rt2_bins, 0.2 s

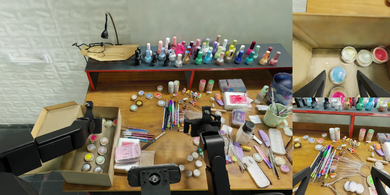R 446 -227 158, 95 1 -32, 1 -100 1, 99. L 517 228 62, 62 -8 -78, -13 -99 0, 51. Camera -42 19 855, 66 -4 -75, -9 -100 -2

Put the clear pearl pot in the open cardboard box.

0 128 128 128 128 128 128 4 136 109 154 128 129 122 125
